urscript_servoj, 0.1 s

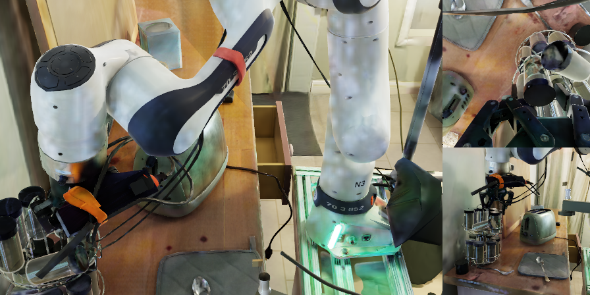R joints -2 10 45 -104 -23 107 100, 487 333 235, 16 -22 -96, 75 66 -2, 58. Camera 213 959 874, 6 -80 -60, -100 -7 0
servoj([-0.0309, 0.1765, 0.7882, -1.8193, -0.3986, 1.8659, 1.7451])
rq_move(87)

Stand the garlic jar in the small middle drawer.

servoj([-0.0359, 0.1689, 0.7874, -1.8453, -0.4000, 1.9072, 1.7489])
rq_move(86)
